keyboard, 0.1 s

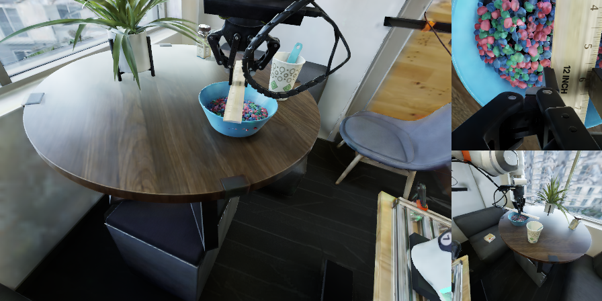R 48 197 450, 3 99 10, -99 2 11, 30. Camera 303, 7 67 74, 99 -10 0

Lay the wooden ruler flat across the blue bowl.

> d1 f3 s2 x30
